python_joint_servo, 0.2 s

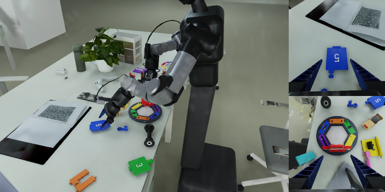R joints -38 -34 50 -107 -58 70 -126, 273 17 76, -6 53 -84, 99 11 0, 93. L joints -28 44 -44 -92 0 69 3, 466 330 42, 61 36 -71, 51 -86 0, 96. Camera -52 1177 834, 25 -80 -54, -96 -29 0
right.servo_j([-0.659, -0.598, 0.872, -1.864, -1.016, 1.229, -2.197])
right.gripper.move(0.093)
left.servo_j([-0.485, 0.763, -0.767, -1.598, 0.002, 1.203, 0.047])
left.gripper.move(0.096)

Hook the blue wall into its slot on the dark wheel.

left.servo_j([-0.486, 0.767, -0.765, -1.598, 0.008, 1.199, 0.047])
left.gripper.move(0.098)
